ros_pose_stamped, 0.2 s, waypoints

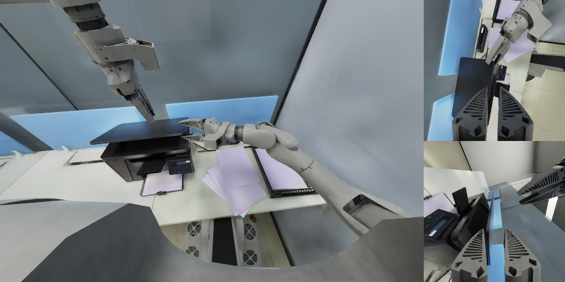R 304 186 343, 30 94 -18, 26 10 96, 55. L 246 269 450, 17 -2 -99, -92 -36 -15, 30. Base. Head 3 45. Camera -112 28 687, 71 6 -70, 5 -100 -3
right_pose: {position: {x: 0.3037, y: 0.1860, z: 0.3425}, orientation: {x: 0.202, y: 0.742, z: 0.639, w: 0.028}}
right_gripper: {position: 0.0554}
left_pose: {position: {x: 0.2464, y: 0.2692, z: 0.4504}, orientation: {x: -0.821, y: 0.565, z: -0.076, w: 0.038}}
left_gripper: {position: 0.0297}
base: {forward: 0.0000, left: 0.0000, turn_left: 0.000}
head: {pan: 0.056, tilt: 0.787}

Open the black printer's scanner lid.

right_pose: {position: {x: 0.3039, y: 0.1869, z: 0.3448}, orientation: {x: 0.203, y: 0.740, z: 0.640, w: 0.025}}
right_gripper: {position: 0.0546}
left_pose: {position: {x: 0.2464, y: 0.2692, z: 0.4504}, orientation: {x: -0.820, y: 0.565, z: -0.076, w: 0.038}}
left_gripper: {position: 0.0295}
base: {forward: 0.0000, left: 0.0000, turn_left: 0.001}
head: {pan: 0.055, tilt: 0.786}
